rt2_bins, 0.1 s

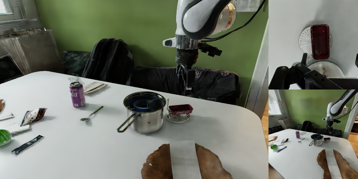R 596 17 142, -2 0 -100, -79 61 1, 87. Camera 228 560 458, 71 -56 -44, -63 -77 -4

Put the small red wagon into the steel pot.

0 128 128 126 128 128 130 2
